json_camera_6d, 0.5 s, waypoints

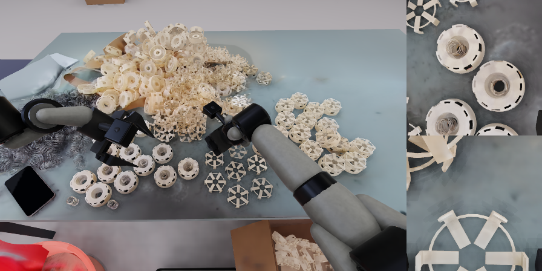R 52 17 619, -27 23 94, 77 -53 35, 75. L -148 34 442, 61 49 61, -40 87 -30, 77. Camera 538, 0 -57 -82
{"right": {"position": [0.052, 0.017, 0.619], "rotation": [-0.573, -0.819, 0.034, 0.774, -0.526, 0.353], "gripper": 0.075}, "left": {"position": [-0.148, 0.034, 0.442], "rotation": [0.679, 0.064, -0.731, -0.401, 0.867, -0.296], "gripper": 0.077}}

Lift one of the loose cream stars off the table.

{"right": {"position": [0.053, 0.018, 0.620], "rotation": [-0.563, -0.826, 0.038, 0.781, -0.516, 0.352], "gripper": 0.057}, "left": {"position": [-0.148, 0.034, 0.442], "rotation": [0.679, 0.065, -0.731, -0.401, 0.867, -0.295], "gripper": 0.077}}
